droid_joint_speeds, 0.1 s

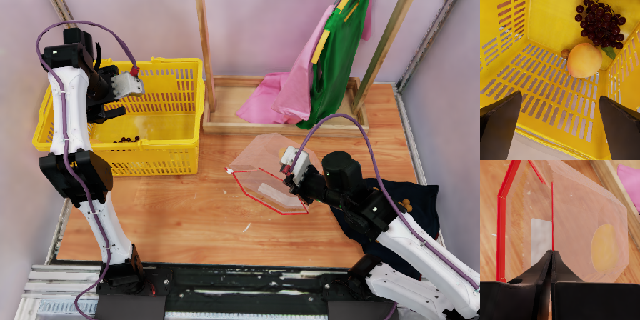R joints 41 49 45 -24 -11 -22, 212 -96 223, 53 71 -47, 85 -47 24, 1. L joints 11 116 133 -87 3 85, 419 415 254, 32 0 -95, -91 -27 -31, 86. Camera -167 0 971, 51 3 -86, 3 -100 -1

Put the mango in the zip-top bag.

[0.00, 0.00, 0.00, 0.00, 0.00, 0.00, 1.00, 0.12, -0.12, -0.49, 0.39, -0.12, 0.22, 0.03]
